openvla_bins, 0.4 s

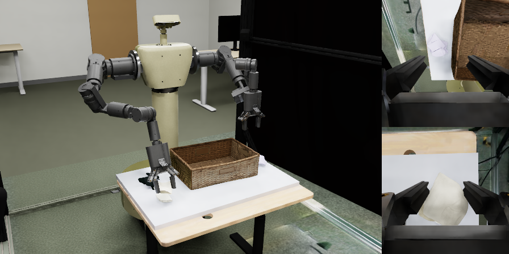R -108 273 1563, 21 98 0, -89 18 -43, 62. L 321 7 1916, 1 94 34, -88 17 -44, 75. Camera 874, 0 -94 -34

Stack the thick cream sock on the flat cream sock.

123 157 175 129 128 128 197 128 128 128 128 128 128 255
